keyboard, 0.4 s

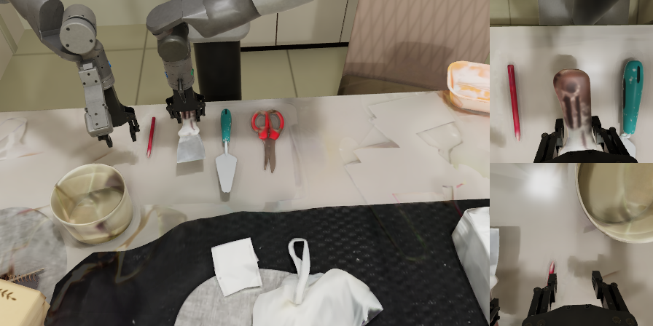R -281 664 612, 8 99 -13, -96 4 -27, 46. L -146 701 713, -2 98 18, 99 0 12, 37. Camera 771, -1 78 63, 100 1 0

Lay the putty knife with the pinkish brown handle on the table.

L> a2 f40 w1 e1 x37
